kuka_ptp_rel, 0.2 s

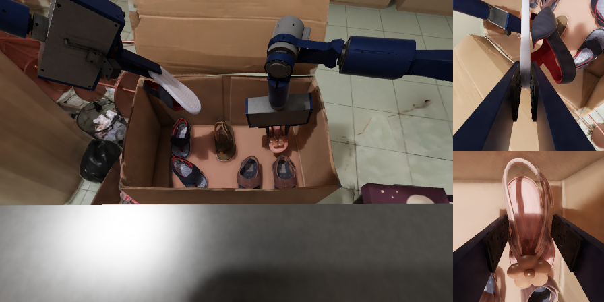R joints -9 91 -6 -69 72 90 74, 476 -157 58, 15 -20 -97, -6 -98 20, 48. L joints -18 41 -2 -117 -107 52 90, 470 152 306, 27 -67 -69, -23 65 -72, 8. Torso joints 391. Base. Head 0 63. Camera 119 0 628, 45 0 -89, 0 -100 0

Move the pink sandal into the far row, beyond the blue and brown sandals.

R: PTP_REL {A1 -1.08, A2 0.09, A3 -0.50, A4 1.03, A5 -0.80, A6 -1.01, A7 -0.39}
R: GRIP(3.1)
L: GRIP(0.0)
